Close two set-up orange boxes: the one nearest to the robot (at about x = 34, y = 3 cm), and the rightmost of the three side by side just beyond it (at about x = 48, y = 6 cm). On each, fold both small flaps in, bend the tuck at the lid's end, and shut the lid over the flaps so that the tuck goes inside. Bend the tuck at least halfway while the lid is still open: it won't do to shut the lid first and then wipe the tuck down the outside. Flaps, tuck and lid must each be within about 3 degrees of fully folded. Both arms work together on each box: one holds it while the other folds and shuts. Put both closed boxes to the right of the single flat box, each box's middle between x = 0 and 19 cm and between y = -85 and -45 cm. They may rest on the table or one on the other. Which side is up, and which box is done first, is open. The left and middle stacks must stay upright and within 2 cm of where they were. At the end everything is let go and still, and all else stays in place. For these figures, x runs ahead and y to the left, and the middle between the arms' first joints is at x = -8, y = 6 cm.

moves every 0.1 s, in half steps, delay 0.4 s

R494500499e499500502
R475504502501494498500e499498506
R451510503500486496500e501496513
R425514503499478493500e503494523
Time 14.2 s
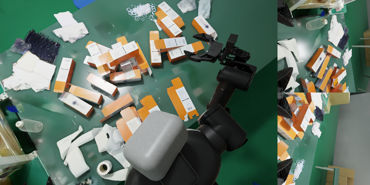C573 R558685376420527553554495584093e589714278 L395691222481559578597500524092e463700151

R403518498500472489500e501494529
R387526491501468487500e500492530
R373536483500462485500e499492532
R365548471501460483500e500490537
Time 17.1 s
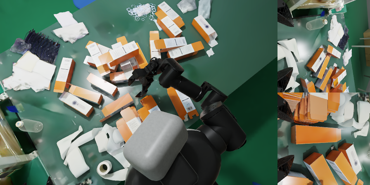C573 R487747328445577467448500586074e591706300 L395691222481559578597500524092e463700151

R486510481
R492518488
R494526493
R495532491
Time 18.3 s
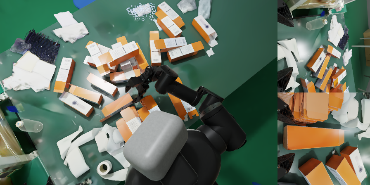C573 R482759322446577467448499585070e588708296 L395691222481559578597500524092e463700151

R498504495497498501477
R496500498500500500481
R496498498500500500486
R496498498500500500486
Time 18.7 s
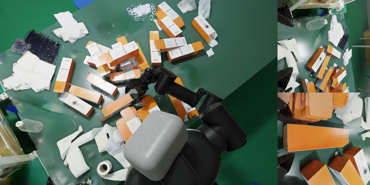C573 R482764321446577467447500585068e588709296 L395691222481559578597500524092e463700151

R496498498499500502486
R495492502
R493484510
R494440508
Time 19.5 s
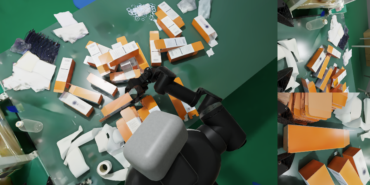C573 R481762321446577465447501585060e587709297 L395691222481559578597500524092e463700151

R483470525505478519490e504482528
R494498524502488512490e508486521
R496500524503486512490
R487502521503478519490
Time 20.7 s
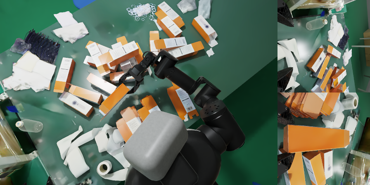C573 R475740329440563451426481565060e581703309 L395691222481559578597500524092e463700151

R483476525501484513490
R473450534501476522490
R476460531502486516490
R487484514e481480518
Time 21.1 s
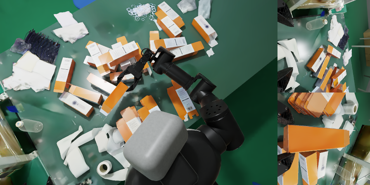C573 R473741332440558444422473556060e575699314 L395691222481559578597500524092e463700151

Re503492508
R504502502
hold
hold
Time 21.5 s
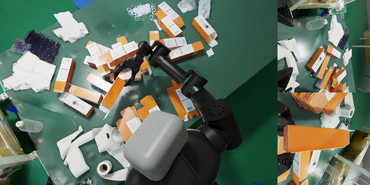C573 R469734337441552438419464547060e564695319 L395691222481559578597500524092e463700151

hold
hold
hold
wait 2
L501502503e498500499
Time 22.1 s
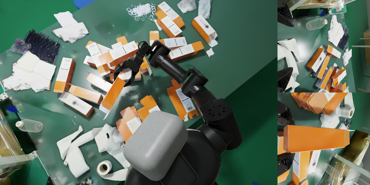C573 R469734336441552438419464546060e565694319 L395691222481559578597500524092e463700151

L503504512500504500500e496498498
L509508525501512498500e492496499
L512514538499518497500e486494498
L516518550499520497500e482492497
L524520562502524496500e480490496
L532522568502528494500e478488495
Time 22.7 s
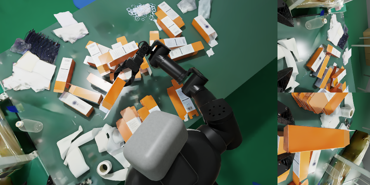C573 R469734337441552438419464546060e565694319 L396691223483559579598499522092e462700150

L540526574503530493500e474486495
L552526583506530492500e472484495
L562524585507532490500e472484495
L571522582508532486500e468482497
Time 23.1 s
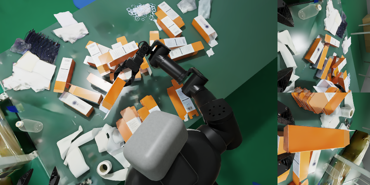C573 R469734337441552438419464546060e565694319 L400694234496558581600497507092e459698150

L579520581510530482500e468480497
L585518577511526479500e469480496
L589514572511522474500e468478497
L589510566509518469500e468478497
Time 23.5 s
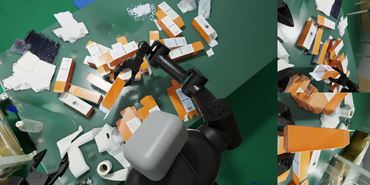C573 R469734337441552438419464546060e565694319 L411698251518553583598492484092e453695149

L586506558508514466500e468476499
L578506553505508463500e470476498
L567508546502502460500e472476499
L555512539498498458500e472476499
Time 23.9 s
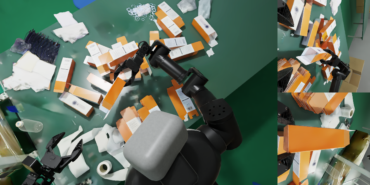C573 R469734337441552438419464546060e565694319 L428699267540540582592479467092e447691149

L544518534492494457500e474476500
L532526531487490460500e473476502
L521532526482486460500e476476501
L511540520480484461500e478478500
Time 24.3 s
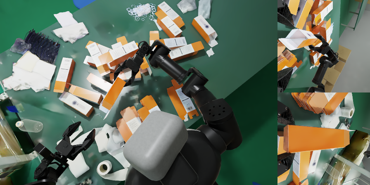C573 R469734337441552438419464546060e565694319 L443698278551524582582457461092e440687149

L505550515478484465500e480480500
L498556510475484468500e482480501
L496558505473484471500e484482502
L493556501475484476500e487484501
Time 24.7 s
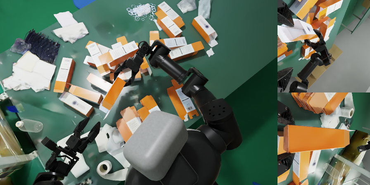C573 R469734337441552438419464546060e565694319 L449702285550515585568432473092e435682149

L494554498477486482500e489486500
L496548494482490486500e491490501
L498536495488494488500e493492501
L497524497491496492500e496496500
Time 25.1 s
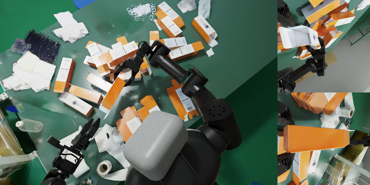C573 R469734337441552438419464546060e565694319 L448711287543519588553415493092e432679150

L498512499e497498501
hold
hold
hold
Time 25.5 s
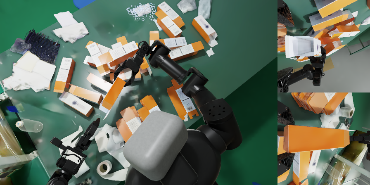C573 R469734337441552438419464546060e565694319 L447719287539525588544410505092e430677150

hold
L502502510
L508504521
L512504527
L512504529499500502500
L512502529
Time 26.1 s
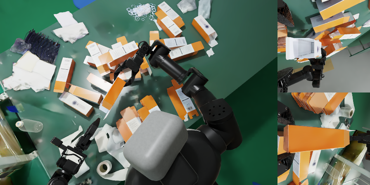C573 R469734337441552438419464546060e565694319 L447720287539526588544410507092e430677151

L508500521
L509502519
L508504521
L510502522
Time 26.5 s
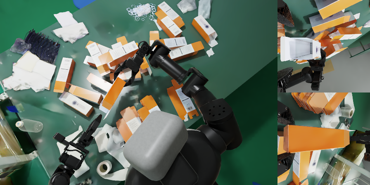C573 R469734337441552438419464546060e565694319 L449721292539527588544411508092e429680154

L509502519
L508502517
L509502515
L507502514
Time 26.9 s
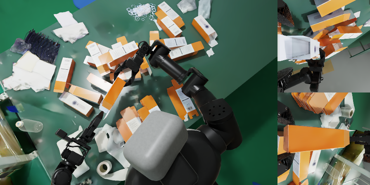C573 R469734337441552438419464546060e565694319 L451721296539527588545411508092e429684157

L505502513
L506502511
L506502507
L505502504500498500460
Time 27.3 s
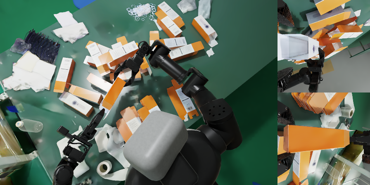C573 R469734337441552438419464546060e565694319 L452722299539527588545411508092e430687160

L502502505500498500460
L505500504500500500460
L505500504500502500460
L504500506502500501468
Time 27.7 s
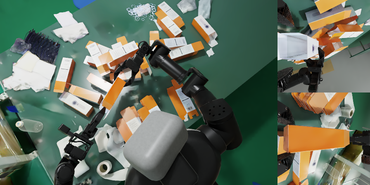C573 R469734337441552438419464546060e565694319 L452722301538527588545411508090e430688161

L506502507502500501478
L507502505500500500489
L504500506
L504500506
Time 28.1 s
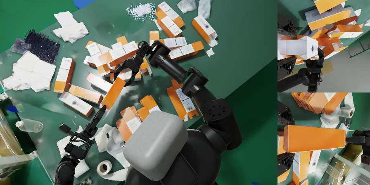C573 R469734337441552438419464546060e565694319 L453723302538527588545411508041e430689162

L504500506
L505502504
L503502503
L503502503
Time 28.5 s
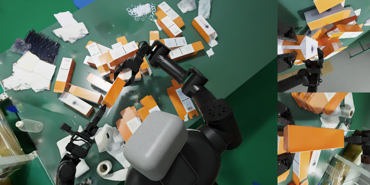C573 R469734337441552438419464546060e565694319 L453723303538527589545411508025e431690163

L503502503
L505502504
L504502506
L504502506
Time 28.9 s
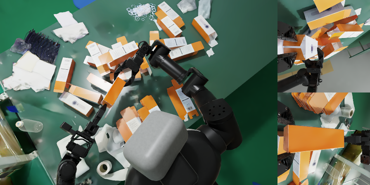C573 R469734337441552438419464546060e565694319 L454723304538527589545411508025e431691164

L502502505
L503502503
hold
hold
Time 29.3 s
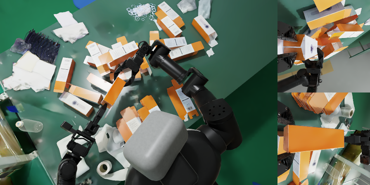C573 R469734337441552438419464546060e565694319 L454723305538527589545411508025e431692164

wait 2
L498496490
L493494480
L490492472
L491492470
L491492470
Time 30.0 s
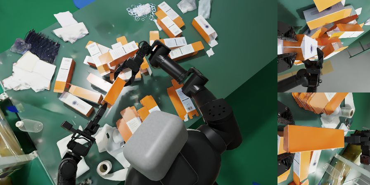C573 R469734337441552438419464547060e565694319 L454724305538527589545411508025e431692164

L494492473
L494494473503502503500
L492492473505504509500
L490494472503504512500
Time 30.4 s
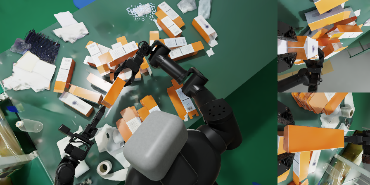C573 R469734337441552438419464546060e565694319 L452722300538527589545411508025e430688160

L490492472505504513500
L493492471506504511500
L494494473504504510500
L499496471505504513500
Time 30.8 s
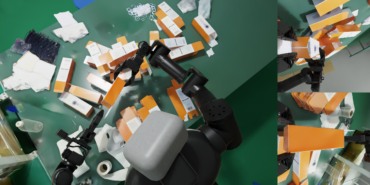C573 R469734337441552438419464546060e565694319 L450721295538527589549413506025e430683156

L504496471508506517500
L509498469508506517500
L506498476504504510500
L514504482504504510500
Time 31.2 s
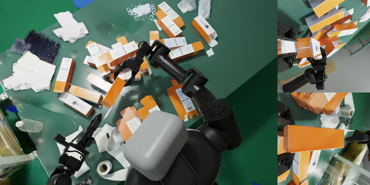C573 R469734337441552438419464546060e565694319 L448720290538527589556417501025e430678151

L523508488508506517500
L530508487508506517500
L524504490505504509500
L513500495519512538500
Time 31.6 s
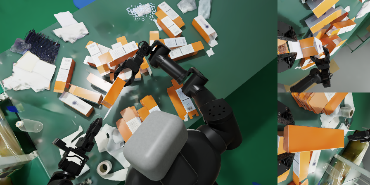C573 R469734337441552438419464546060e565694319 L449720285538527588565424495025e432675147

L504498500532522572500
L512498498535526580500
L512498497535526580500
L510500496534526579500
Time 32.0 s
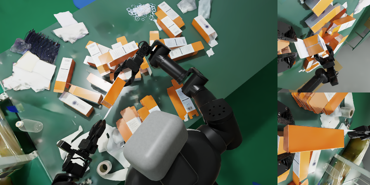C573 R469734337441552438419464546060e565694319 L452721283538527589575435488025e435675145

L506504496534526579500
L508508506522518551490
L509510515510508522490
L509506519507504514492
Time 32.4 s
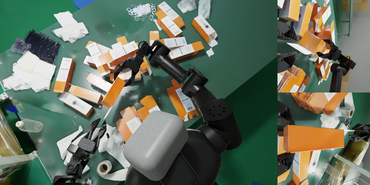C573 R469734337441552438419464546060e565694319 L452720283537527589593495463025e436676144

L508504517505504513500
L506504516504504510500
L503502512503502508500
L501502507501500503485
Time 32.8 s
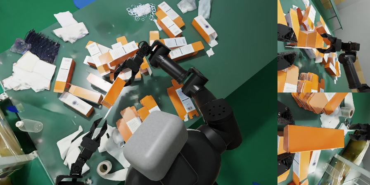C573 R469734337441552438419464546060e565694319 L454722285538527589584530455017e436677145

L503502503500500500485
L506502501494514498491
L510504496486528496500
L507502499485534500500
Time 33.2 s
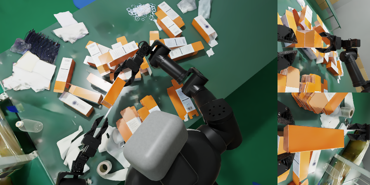C573 R469734337441552438419464546060e565694319 L455723287538527588581536454013e435679148

L506502501485534500500
L506502502483534499500
L504502502485532500500
L500502504491518501500
